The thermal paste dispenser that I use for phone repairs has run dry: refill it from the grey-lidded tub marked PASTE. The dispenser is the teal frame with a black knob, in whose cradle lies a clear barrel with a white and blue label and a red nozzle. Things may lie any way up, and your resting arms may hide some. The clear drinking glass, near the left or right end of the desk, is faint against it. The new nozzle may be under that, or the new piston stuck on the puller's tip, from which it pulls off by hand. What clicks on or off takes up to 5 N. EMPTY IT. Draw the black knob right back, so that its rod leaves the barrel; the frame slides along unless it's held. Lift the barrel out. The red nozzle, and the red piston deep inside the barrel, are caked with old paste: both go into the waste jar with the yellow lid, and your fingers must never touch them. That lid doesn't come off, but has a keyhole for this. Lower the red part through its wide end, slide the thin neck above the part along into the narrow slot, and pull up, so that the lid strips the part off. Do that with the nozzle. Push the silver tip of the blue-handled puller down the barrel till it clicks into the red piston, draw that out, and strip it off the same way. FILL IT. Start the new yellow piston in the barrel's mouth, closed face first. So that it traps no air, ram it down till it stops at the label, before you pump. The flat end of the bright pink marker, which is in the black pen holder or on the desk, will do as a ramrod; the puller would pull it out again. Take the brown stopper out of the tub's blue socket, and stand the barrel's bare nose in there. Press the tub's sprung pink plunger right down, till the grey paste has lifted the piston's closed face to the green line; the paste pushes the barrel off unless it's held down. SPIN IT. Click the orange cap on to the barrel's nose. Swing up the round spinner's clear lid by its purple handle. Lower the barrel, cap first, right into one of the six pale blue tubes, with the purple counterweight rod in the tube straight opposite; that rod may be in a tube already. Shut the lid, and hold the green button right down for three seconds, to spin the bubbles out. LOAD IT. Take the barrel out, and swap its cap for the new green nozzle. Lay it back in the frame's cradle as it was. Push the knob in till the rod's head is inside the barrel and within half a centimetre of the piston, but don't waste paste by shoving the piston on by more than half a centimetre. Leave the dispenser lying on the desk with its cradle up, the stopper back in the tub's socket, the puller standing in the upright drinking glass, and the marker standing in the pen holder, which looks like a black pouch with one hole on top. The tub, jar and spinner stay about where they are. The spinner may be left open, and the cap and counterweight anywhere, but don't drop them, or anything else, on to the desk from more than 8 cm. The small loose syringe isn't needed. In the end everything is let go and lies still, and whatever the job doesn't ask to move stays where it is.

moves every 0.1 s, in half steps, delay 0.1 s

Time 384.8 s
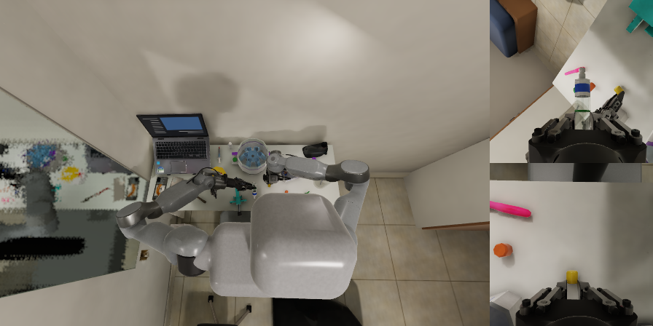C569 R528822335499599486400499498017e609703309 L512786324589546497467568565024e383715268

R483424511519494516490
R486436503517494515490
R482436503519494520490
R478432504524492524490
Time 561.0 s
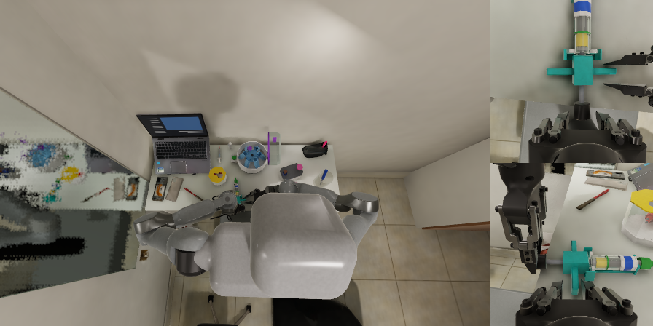C569 R489822312421561490485497599029e622725281 L487822291514599499598486515043e393731261

R560460505 L455450508
R560470503 L449462508
R536484503 L475476506
R530488502 L475484506
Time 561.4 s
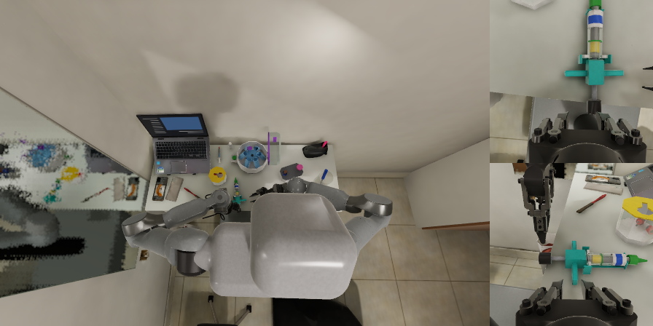C569 R499813313421561491485496599029e631717277 L479812291514599500598486515043e385722259

R530488500 L472486504e476460500
R534490503 L465486505e476458500
R526492502 L474488502
R520492500 L480492500
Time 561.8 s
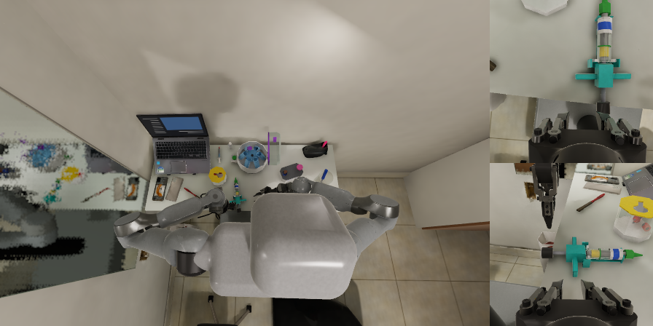C569 R504811313421561491485496599029e634714275 L474809292514599500598486515043e382716258

R516492501 L484492503
R514494501 L486492503
R514494501 L486494503
R512494499 L488494503
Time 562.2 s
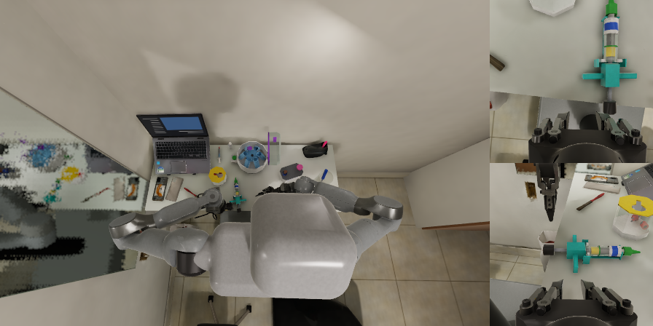C569 R507810313421561491485496599029e635712273 L471808291514599500598486514043e379713257

R512494501 L488494503
R510496501 L490494503
R506498500 L492494501
L496496502
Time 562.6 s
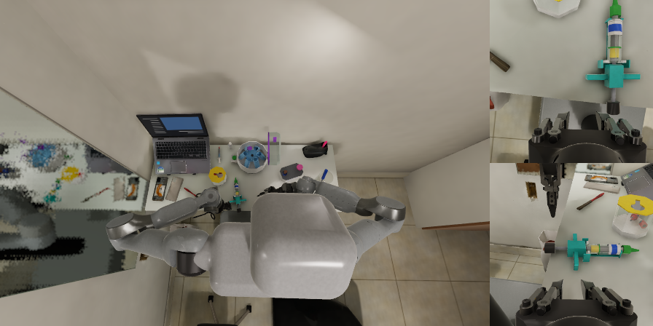C569 R509809313421561491485496599029e637711272 L469808292514599500598486514043e378711257

hold
hold
hold
hold
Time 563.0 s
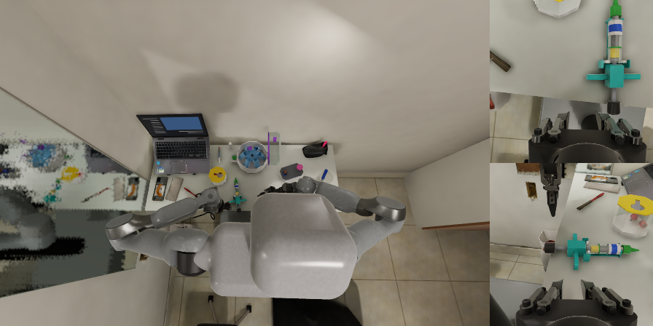C569 R510809313421561491485496599029e637710272 L469808292514599500598486514043e378711256

hold
hold
hold
hold
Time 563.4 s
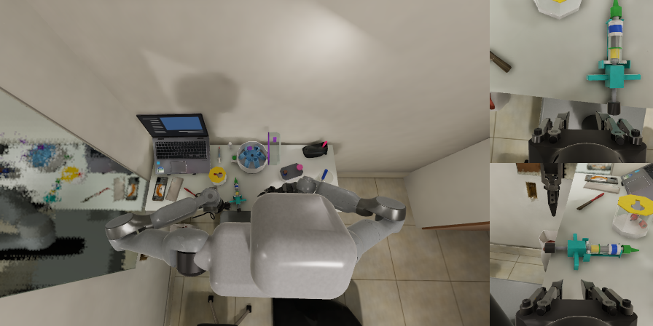C569 R510809313421561491485496599029e637710272 L469807292514599500598486514043e378710256

hold
hold
hold
hold
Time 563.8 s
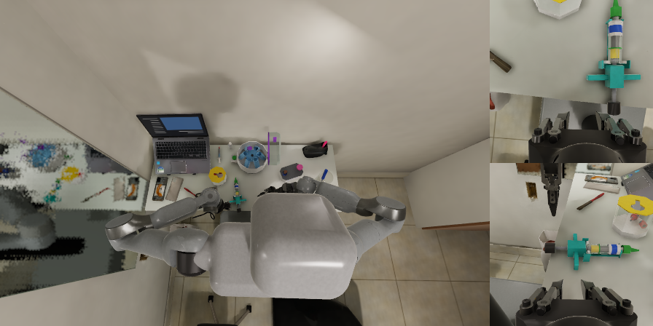C569 R510809313421561491485496599029e637710272 L469807292514599500598486514043e378710256

done
